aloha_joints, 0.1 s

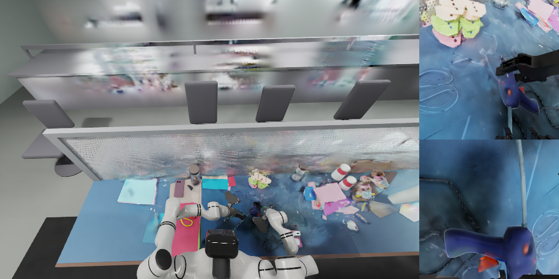R joints 10 105 -98 -93 -150 -64 62, 402 -260 83, 49 12 -86, 63 63 45, 41. L joints -68 -108 147 75 124 38 -225, 327 -148 130, 19 -56 -80, -71 -65 29, 25. Camera -64 28 1316, 66 4 -75, 5 -100 -2
[-1.182, -1.885, 2.571, 1.314, 2.163, 0.658, -3.932, 0.39, 0.169, 1.831, -1.710, -1.619, -2.618, -1.121, 1.084, 0.62]

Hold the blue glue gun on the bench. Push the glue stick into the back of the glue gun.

[-1.128, -1.804, 2.576, 1.440, 2.197, 0.691, -3.973, 0.40, 0.256, 1.800, -1.725, -1.533, -2.592, -1.144, 1.035, 0.00]
